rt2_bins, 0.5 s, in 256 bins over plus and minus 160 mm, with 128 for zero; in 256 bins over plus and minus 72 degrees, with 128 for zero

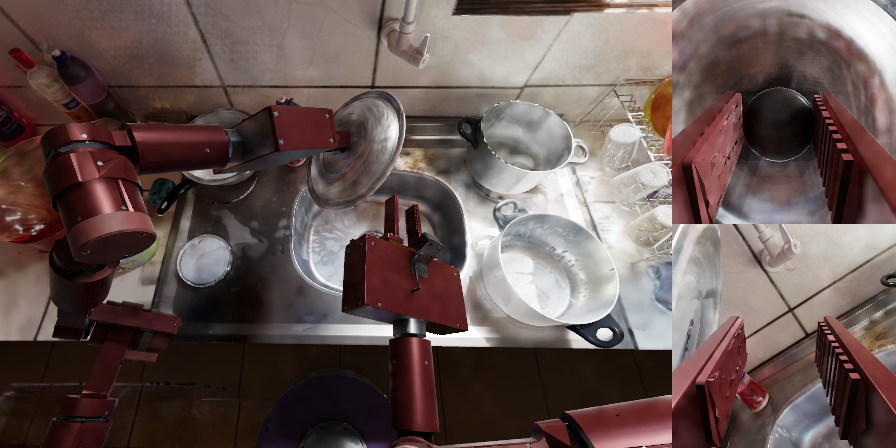R 569 -89 299, 99 -2 -16, -11 -84 -53, 31. L 668 13 320, 48 -68 -56, -21 -70 68, 28. Base. Camera 388 -3 696, 37 2 -93, 4 -100 -1

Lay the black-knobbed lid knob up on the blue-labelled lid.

0 189 33 124 98 167 115 167 139 236 126 167 129 129 255 128 128 128
